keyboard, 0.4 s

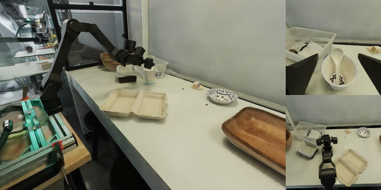R 30 240 929, 71 33 63, 66 -1 -75, 86. Camera 392, -1 45 89, 100 3 0

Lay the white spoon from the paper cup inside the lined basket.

> d9 f4 w8 q1 x26
